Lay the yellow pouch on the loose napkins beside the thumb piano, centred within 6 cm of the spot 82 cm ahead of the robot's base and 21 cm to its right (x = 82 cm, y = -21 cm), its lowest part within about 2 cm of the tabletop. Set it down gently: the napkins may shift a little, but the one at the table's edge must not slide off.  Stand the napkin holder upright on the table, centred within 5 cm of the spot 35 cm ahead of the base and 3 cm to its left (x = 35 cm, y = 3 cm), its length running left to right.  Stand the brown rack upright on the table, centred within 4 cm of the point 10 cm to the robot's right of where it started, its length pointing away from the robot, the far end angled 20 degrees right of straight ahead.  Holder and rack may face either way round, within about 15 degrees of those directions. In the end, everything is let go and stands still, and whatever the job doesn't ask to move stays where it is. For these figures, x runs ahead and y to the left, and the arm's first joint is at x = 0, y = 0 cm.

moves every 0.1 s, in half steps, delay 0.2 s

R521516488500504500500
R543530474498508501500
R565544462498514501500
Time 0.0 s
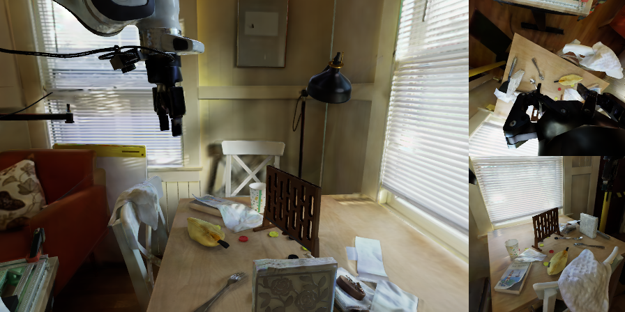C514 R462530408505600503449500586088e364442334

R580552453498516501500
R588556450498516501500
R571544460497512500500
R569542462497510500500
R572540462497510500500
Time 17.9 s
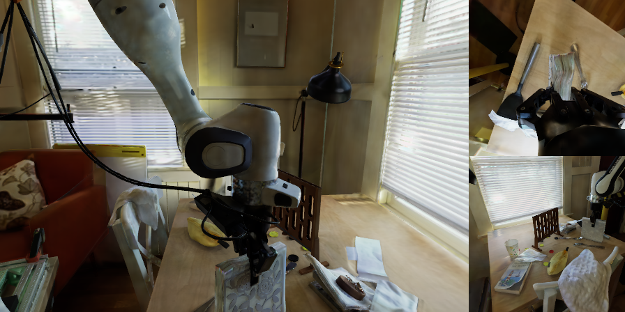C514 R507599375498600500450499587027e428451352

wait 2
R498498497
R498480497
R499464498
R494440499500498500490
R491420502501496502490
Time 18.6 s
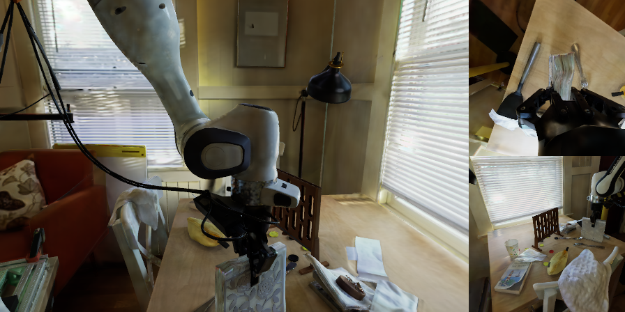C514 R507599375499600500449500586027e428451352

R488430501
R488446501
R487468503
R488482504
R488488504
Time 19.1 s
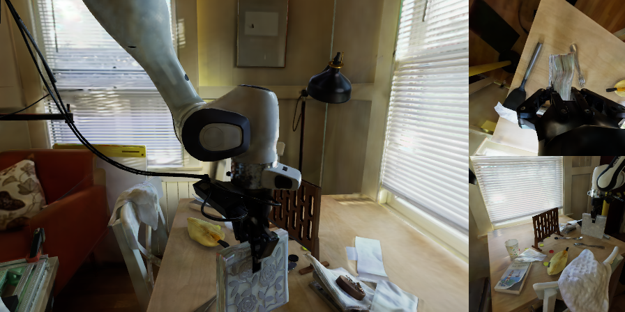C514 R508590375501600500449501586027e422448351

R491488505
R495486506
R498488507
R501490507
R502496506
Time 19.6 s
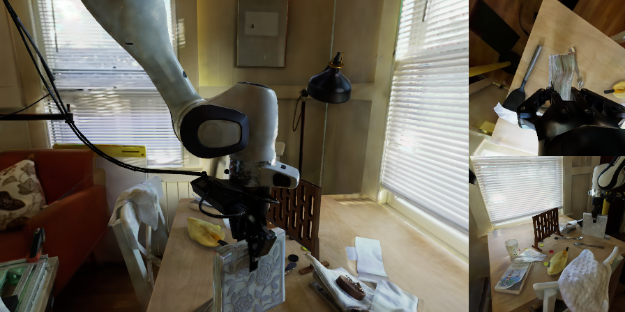C514 R506589374499600499448500585027e421447351

R502500503
R503502500
R504504499
R504504499
R503502500
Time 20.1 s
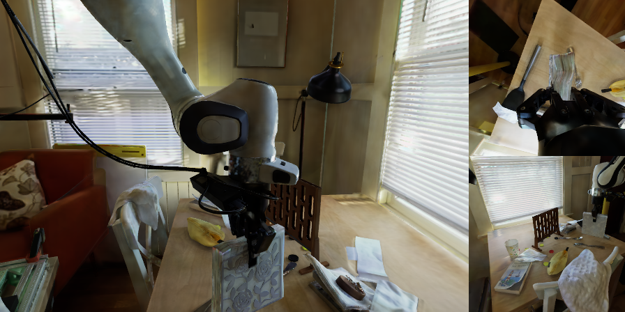C514 R506588375499600500448499585027e420447350

R504502502
R504502502
R504504502
R503504500
R501504502
R501504502
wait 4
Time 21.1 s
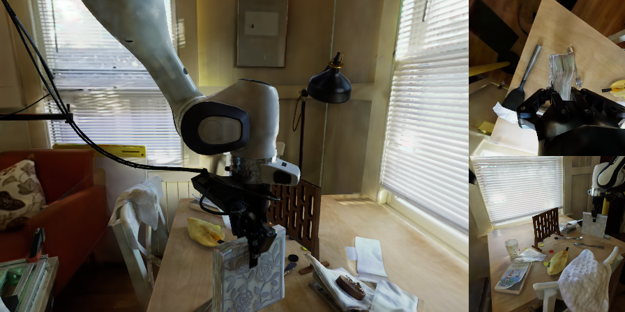C514 R506588375499600500448499585027e420447350

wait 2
R486494501499490498490
R470490503499480498490
R451488505499466498490
R434486503499456498490
R424484500499450498490
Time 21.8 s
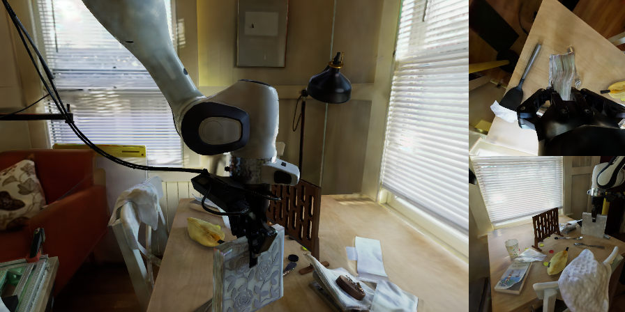C514 R505589376498600500443499582027e420447350

R422484497498446497490
R422484495499444496490
R425486495499444496490
R425486495499444493490
R428486498501444492490
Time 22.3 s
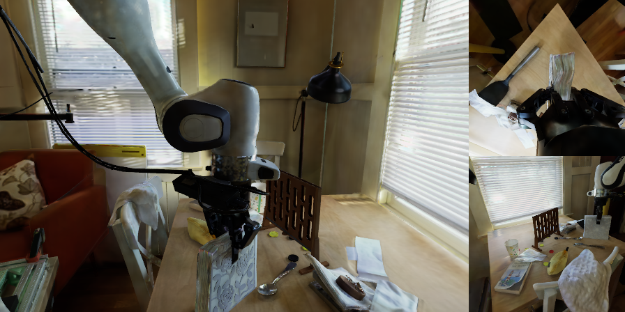C514 R494588378496600499421497561027e414444350

R428486498501444492490
R428484498501444492490
R427484501501446492490
R427484504501446492490
R427484504504446492490
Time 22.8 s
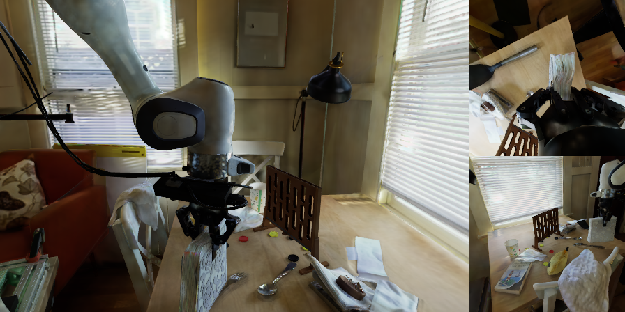C514 R483588379496600498405496530027e406442349

R425486505504444492490
R426488502504444492490
R426492502504446492490
R436512502504452492490
R447526501504462492490
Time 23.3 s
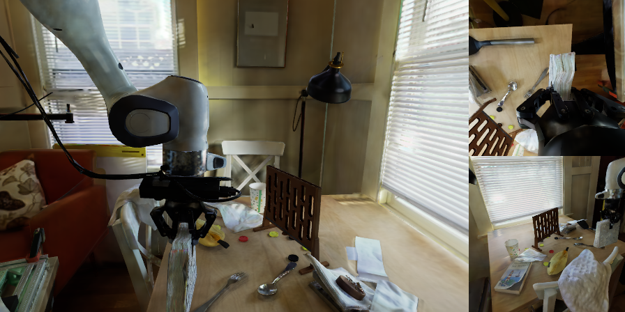C514 R471587380496600498400496495027e397440348

R460536501504470492490
R469536499502476493490
R480534500502484493490
R490530500502490493490
R496528501501494494490
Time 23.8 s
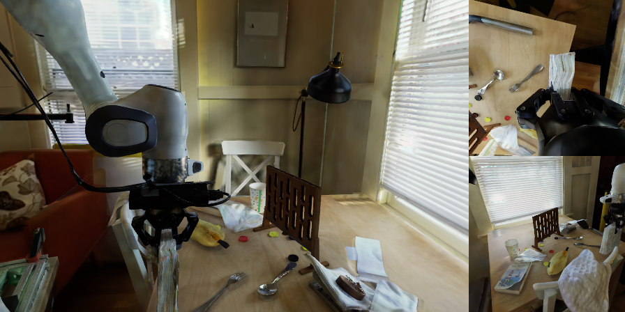C514 R462592381498600498403497475027e395439348

R498526501501496494490
R500526500501496494490
R502524499501496494490
R502522499501496494490
R502516499501496494490
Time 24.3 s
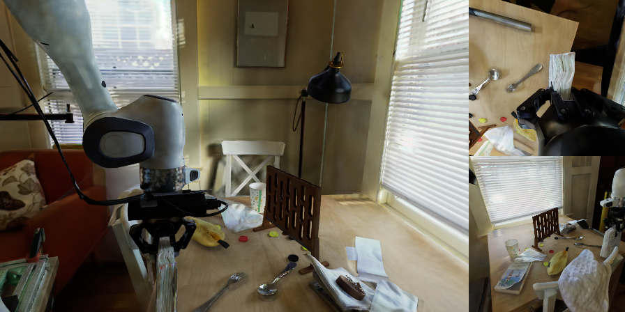C514 R461596381498600499404498473027e399440350

R503510498501498494490
R505504496501498494490
R505502496499498493490
R505502496499498493490
R505502496499498493490
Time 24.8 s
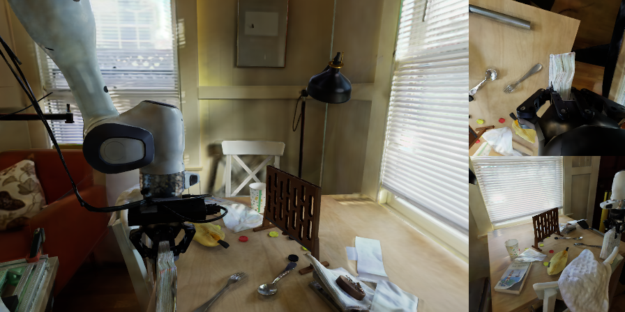C514 R461598381498600499404497472027e402441350

R501502494
R498502494
R498502494
R498500494
R498500494
